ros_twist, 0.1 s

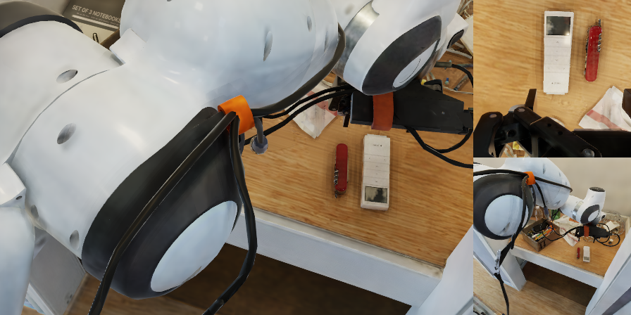R 656 -234 119, 3 0 -100, -32 95 -1, 88. Camera 85 -266 930, 46 21 -86, 41 -91 0

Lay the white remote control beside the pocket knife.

twist: {linear: {x: -0.002, y: -0.003, z: -0.004}, angular: {x: -0.01, y: -0.03, z: 0.00}}
gripper: {position: 0.088}
